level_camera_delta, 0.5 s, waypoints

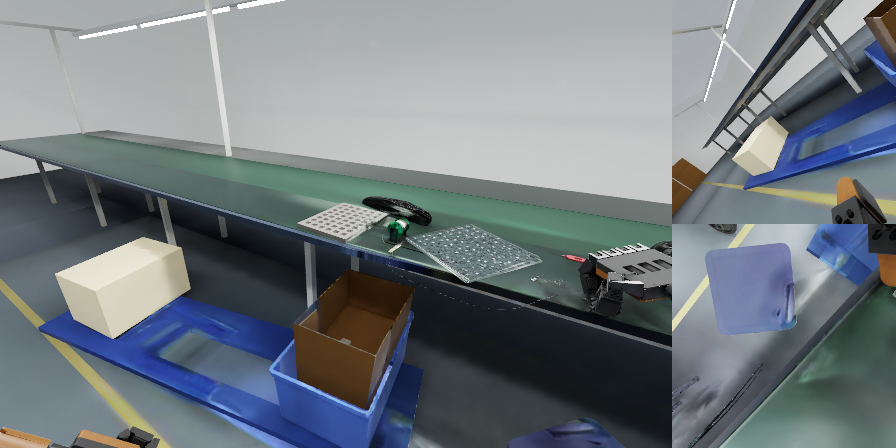R 618 486 625, -4 100 9, -56 5 -83, 25, tips -97 -80 143, -89 -103 139, -65 -119 138, -37 -90 43, -19 -109 34. L -498 783 492, -27 38 88, 96 7 26, 151, tips -94 46 167, -183 208 115, -159 231 111, -37 91 42, -18 109 35. Base. Camera 492, 0 40 92, 100 1 0

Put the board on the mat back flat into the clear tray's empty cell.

R491500487500500499499t500500500m500500500r500500500l500500500 Lt500500500i500500500m500500500r500500500l500500499 B500500500
